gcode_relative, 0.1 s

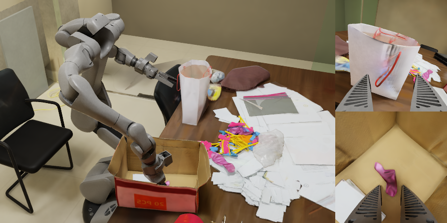R 473 -369 24, 13 23 -96, 87 -49 0, 53. L 298 266 215, 93 2 -36, 14 -94 30, 119. Camera 902 -1456 1265, -29 77 -56, 94 35 0

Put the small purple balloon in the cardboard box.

T1 G91 G1 X0.0 Y0.5 Z-0.4 A-0.2 B-0.1 C-0.5 S13.3
